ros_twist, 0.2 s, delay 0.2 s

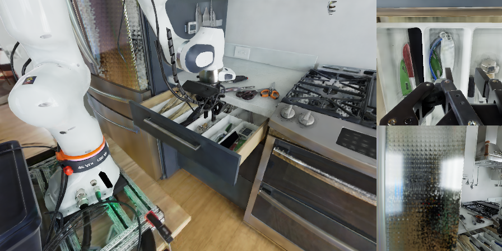R 463 -91 -5, 2 -2 -100, -8 100 -2, 35. Camera -57 -517 426, 55 60 -58, 73 -69 -2

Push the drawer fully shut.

twist: {linear: {x: 0.000, y: 0.002, z: 0.000}, angular: {x: 0.00, y: 0.00, z: 0.00}}
gripper: {position: 0.036}
